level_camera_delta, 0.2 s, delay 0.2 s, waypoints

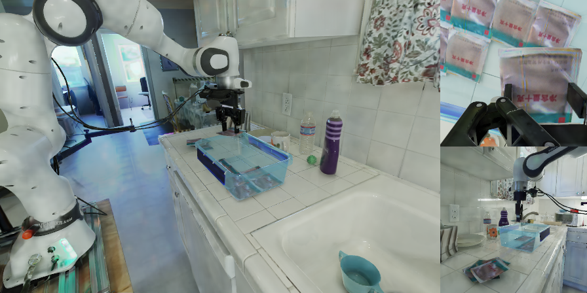R 23 282 837, 0 100 -2, -71 2 71, 64. Camera 438, -3 38 92, 100 7 0

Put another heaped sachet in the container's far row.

R522526469502529497490
